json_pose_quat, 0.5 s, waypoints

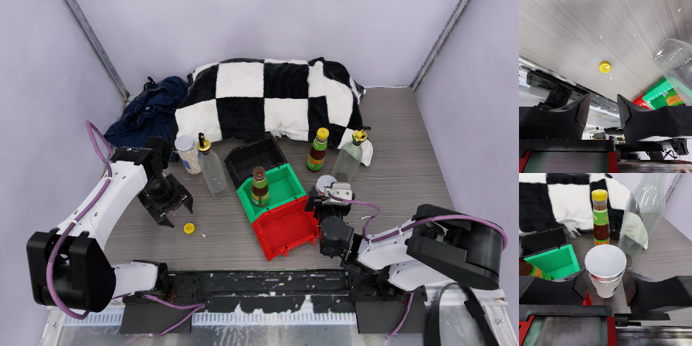R 250 -155 108, 100 -7 -7, -7 -100 0, 59. L 177 255 108, 0 0 -100, 67 -74 0, 57. Camera -114 15 854, 49 2 -87, -1 -100 -3
{"right": {"position": [0.250, -0.155, 0.108], "rotation": [0.026, 0.730, -0.027, 0.683], "gripper": 0.059}, "left": {"position": [0.177, 0.255, 0.108], "rotation": [0.002, -0.933, -0.360, 0.002], "gripper": 0.057}}

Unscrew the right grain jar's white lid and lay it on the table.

{"right": {"position": [0.250, -0.163, 0.134], "rotation": [0.047, 0.745, 0.007, 0.666], "gripper": 0.043}}
